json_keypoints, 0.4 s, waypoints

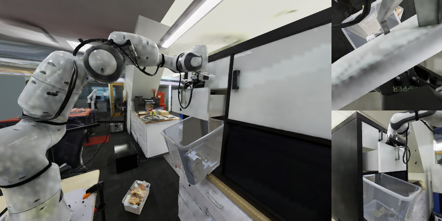R 745 12 452, 18 16 -97, 48 85 23, 43. Camera 228 -465 523, 49 86 -15, 87 -49 1
{"arm": {"points": [722.5, -7.5, 568.5, 729.5, -15.4, 444.8, 759.7, 38.5, 459.4]}}

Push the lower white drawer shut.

{"arm": {"points": [688.9, -19.3, 655.9, 731.8, -44.1, 541.9, 751.4, 16.0, 554.4]}}
